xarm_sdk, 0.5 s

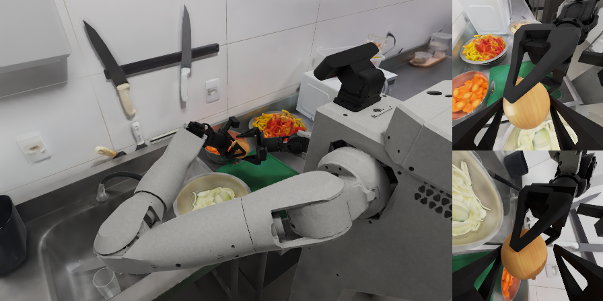R 468 34 486, 68 71 -20, 34 -6 94, 89. L 472 43 485, -17 -80 -58, -98 19 1, 74. Camera -194 569 1140, 64 -45 -62, -58 -81 -1
right.set_servo_cartesian([467.6, 33.5, 486.3, 102.1, -16.4, 132.6])
right.set_gripper_position(839)
left.set_servo_cartesian([471.7, 43.3, 484.9, 178.8, -54.8, -100.2])
left.set_gripper_position(700)

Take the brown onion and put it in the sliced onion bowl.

right.set_servo_cartesian([426.4, -52.8, 496.9, 115.0, -17.9, 127.4])
right.set_gripper_position(440)
left.set_servo_cartesian([466.3, 152.3, 468.4, 179.7, -51.8, -99.3])
left.set_gripper_position(310)
